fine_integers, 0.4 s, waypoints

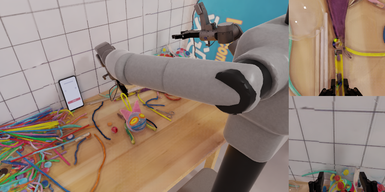R 574 -238 254, 95 13 -28, 13 -99 0, 70. L 585 113 16, 2 -31 -95, -99 13 -6, 15. Camera -137 569 645, 62 -50 -60, -63 -78 0
57362,-23831,25415,-24427,-1552,-18355,7020,58521,11343,1580,19212,-22023,3692,1506

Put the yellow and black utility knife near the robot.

57362,-23831,25415,-24427,-1552,-18355,7020,57934,11399,4772,19195,-22037,3670,0
